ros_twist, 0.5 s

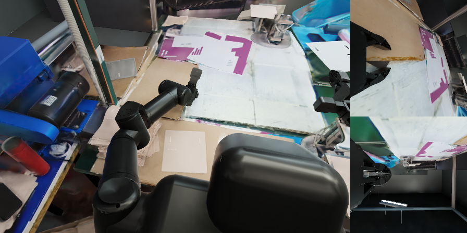R 656 -371 308, 99 13 0, 0 0 100, 2. L 735 198 17, 75 10 -65, -7 -97 -23, 60. Camera -64 100 802, 61 13 -78, 21 -98 0

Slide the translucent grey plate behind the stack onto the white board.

right_twist: {linear: {x: 0.000, y: 0.000, z: 0.000}, angular: {x: 0.00, y: 0.00, z: 0.00}}
right_gripper: {position: 0.000}
left_twist: {linear: {x: 0.005, y: -0.042, z: 0.000}, angular: {x: 0.00, y: -0.01, z: -0.09}}
left_gripper: {position: 0.060}
